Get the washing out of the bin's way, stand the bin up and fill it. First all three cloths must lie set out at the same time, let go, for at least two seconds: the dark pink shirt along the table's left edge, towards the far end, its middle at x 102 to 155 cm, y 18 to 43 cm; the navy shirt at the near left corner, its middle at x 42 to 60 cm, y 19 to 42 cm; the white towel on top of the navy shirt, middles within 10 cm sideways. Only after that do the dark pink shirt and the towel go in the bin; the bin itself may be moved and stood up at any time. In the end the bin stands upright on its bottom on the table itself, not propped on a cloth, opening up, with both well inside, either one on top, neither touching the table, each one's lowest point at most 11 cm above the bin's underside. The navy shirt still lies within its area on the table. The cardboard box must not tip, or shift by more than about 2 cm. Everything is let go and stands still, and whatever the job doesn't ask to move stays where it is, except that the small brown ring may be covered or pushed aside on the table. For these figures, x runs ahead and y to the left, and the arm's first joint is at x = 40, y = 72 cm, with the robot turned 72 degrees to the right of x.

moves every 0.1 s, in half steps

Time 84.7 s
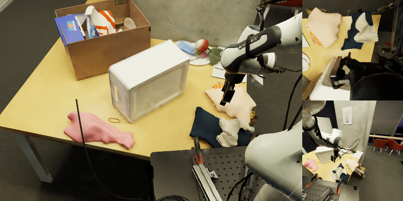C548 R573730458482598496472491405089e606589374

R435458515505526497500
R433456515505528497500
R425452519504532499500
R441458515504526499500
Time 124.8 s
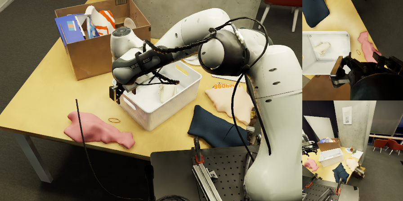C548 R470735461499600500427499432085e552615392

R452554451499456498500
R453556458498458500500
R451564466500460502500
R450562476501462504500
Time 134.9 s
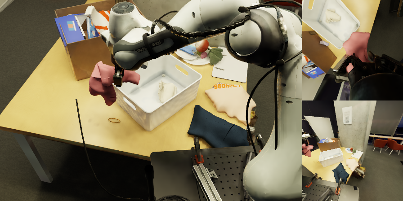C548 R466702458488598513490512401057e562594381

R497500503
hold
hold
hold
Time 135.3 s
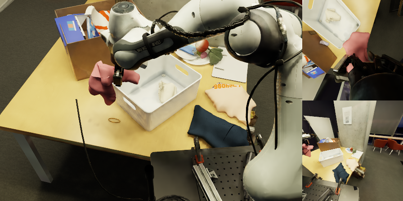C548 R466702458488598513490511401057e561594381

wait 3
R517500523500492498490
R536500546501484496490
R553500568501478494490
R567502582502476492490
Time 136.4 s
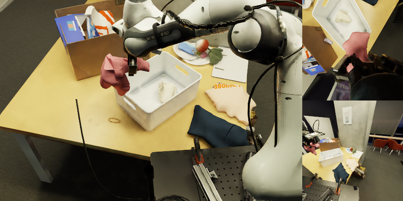C548 R477701473488598513507514401057e566598386

R557502571504476491490
R550502559504482493490
R554502565504480493490
R558504567504478491490
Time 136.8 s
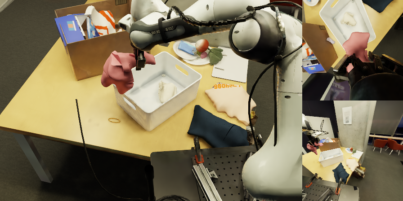C548 R484701483488598513520515403057e568601389

R564502577504476491490
R551502562504482491490
R552504566504480491490
R555506569504478491490
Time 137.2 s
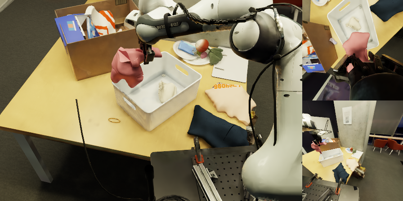C548 R491701492489598514531517406057e570605392

R561504579504476491490
R552504564502482492490
R552516566502482492490
R552528566504480493490
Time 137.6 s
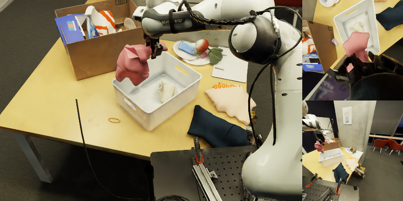C548 R498702501490598514541517410057e571610395

R556538573504478491490
R548532559504484493490
R541548551502488492490
R535564543501490494490
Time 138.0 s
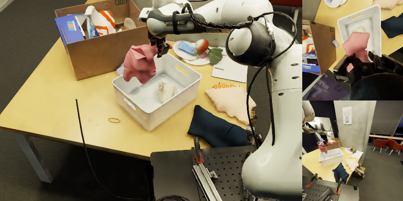C548 R504707509491598515549518415057e571617399

R531572540504490493490
R523586532503492495490
R514594526505496495490
R507592522505498497490
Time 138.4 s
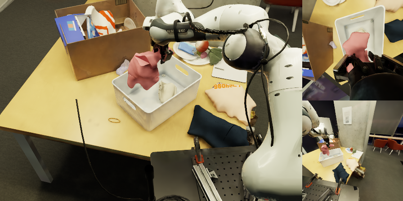C548 R507720511491599514552516416057e571624402

R504594519507498498490
R502594517507500498490
R504590517509500498490
R505592515509500498490
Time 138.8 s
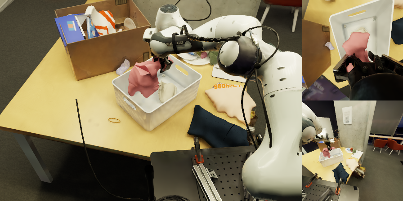C548 R507732512491599515553517417057e570631403

R505592515510502500490
R505574515510502500490
R505572515510502500490
R506568516511504498490
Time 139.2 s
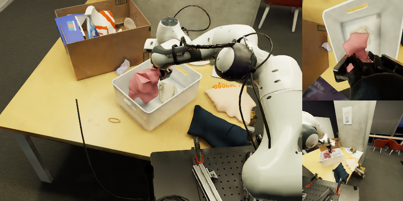C548 R507746512489598518554520418056e569638405

R505550514511504498490
R505552514511504498490
R505550512510504500490
R505546512510506500490
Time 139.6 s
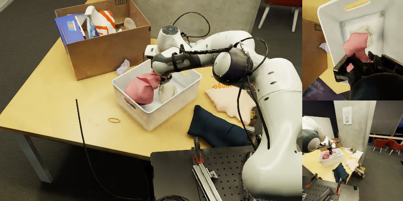C548 R507753513489597520554523419055e569642405

R505538512508506500490
R505532512508506500490
R505526512509506498490
R505524512509506498490
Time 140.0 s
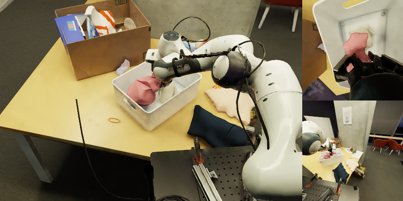C548 R508758513488597522554525420055e569646405

R504524509507506498490
R504524509506508499490
R504522509506508499490
R504520509508508500490
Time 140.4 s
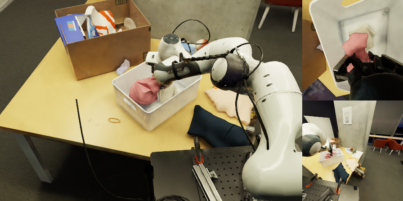C548 R508761513488596523554526420055e568648405

R504514509506506499529
R504508509506506499529
R504504507504506499529
R504502507504506499522
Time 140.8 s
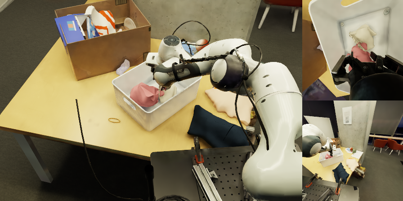C548 R508762514487596525554528420075e568649405

R505504505505506497513
R503506503502506499500
R502504500
hold
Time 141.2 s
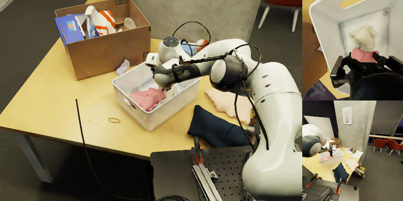C548 R508762514488596526552528419084e568649405

hold
hold
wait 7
R503468495
R505434487
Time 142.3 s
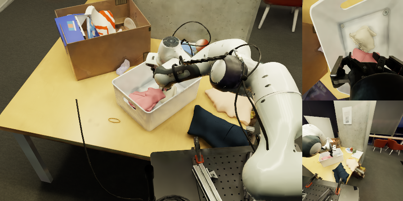C548 R508762515488596527551529419084e568647405

R512390476
R518356461
R530342437492506498500
R541340415486510497500
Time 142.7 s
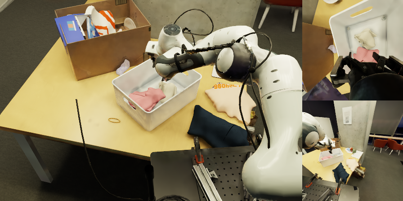C548 R508746516487595530550532420084e570637405

R539388415484510496500
R548402394479518495500
R554410377474526496500
R560410362470536497500
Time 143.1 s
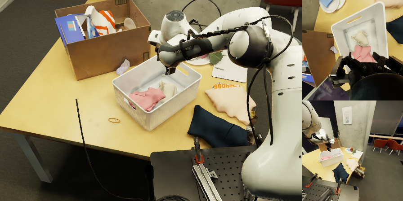C548 R512730509491596526543528414084e575620401

R550428385476528496500
R556426380474530496500
R558428372472534497500
R562420363470540497500
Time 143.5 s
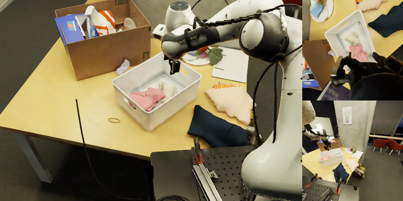C548 R519719496495599516526517405084e578605393

R565414359470542497500
R565410359470542495500
R556422371474536496500
R548436386476530496500
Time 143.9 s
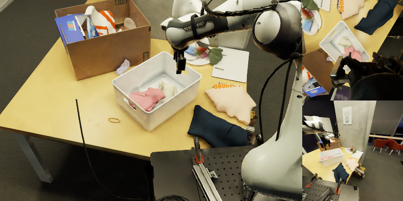C548 R526708485498600507507507400084e581594385

R534460411482518496500
R520478433488510497500
R510490449492504500500
R504496456492502500500
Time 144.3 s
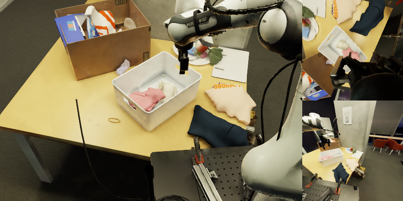C548 R530704479500600502499502400084e581590380

R503496462494500501500
R503494464494500501500
R503492470
R503490478
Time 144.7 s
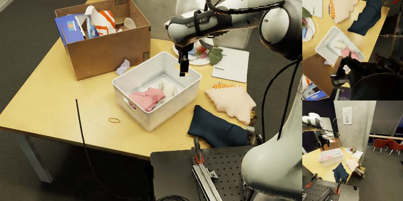C548 R530704475499600500498500400084e582588379

R503492488
R501496496
hold
R499502504
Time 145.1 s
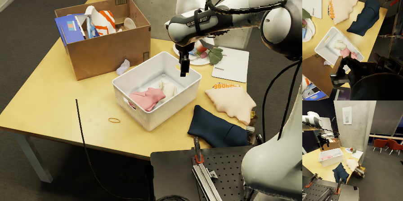C548 R530703473500600500498500400084e582587377

R499504504
R499504506
R499504506
R499502506
R499502504
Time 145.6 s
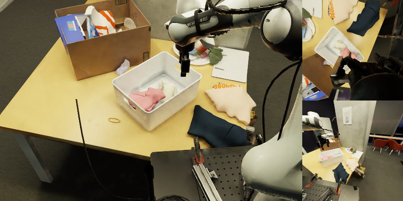C548 R531703473500600500499500400084e582587377

R497502503
R497502505
R497502505
R497502505
R497502505
R497500505
R499500506
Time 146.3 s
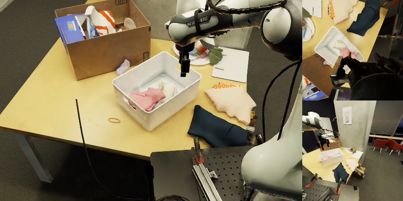C548 R530703474499600499499499400084e582587378

hold
hold
hold
hold
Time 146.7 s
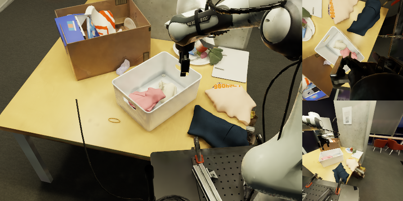C548 R530703474499600499499499400084e582588378

hold
hold
hold
hold
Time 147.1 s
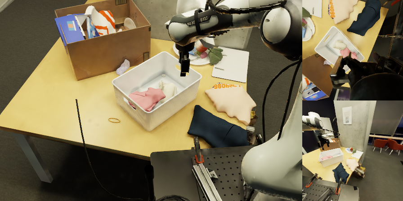C548 R530703474499600499499499400084e582588378

hold
hold
hold
hold
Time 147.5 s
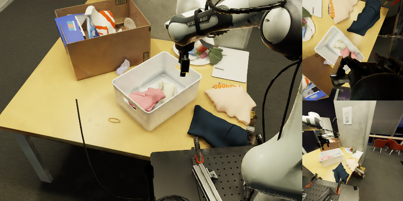C548 R530703474499600499499499400084e582588378

hold
hold
hold
hold
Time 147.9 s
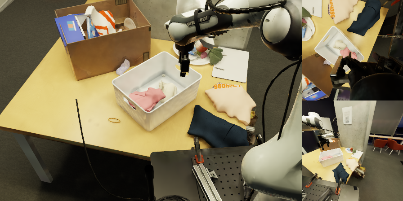C548 R530703474499600499499499400084e582588378

done
